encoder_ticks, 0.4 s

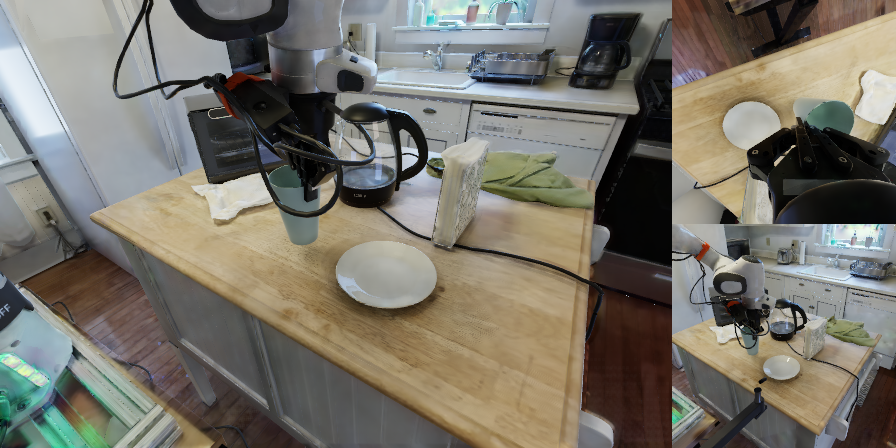R joints -4 -5 -34 -139 7 133 -21, 387 -270 156, 8 13 -99, 36 92 15, 4. Camera 17 -559 398, 70 46 -55, 52 -85 -4
2001,1986,1658,469,2125,3556,1815,4

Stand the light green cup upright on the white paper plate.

1965,2140,1633,616,2197,3509,1711,0
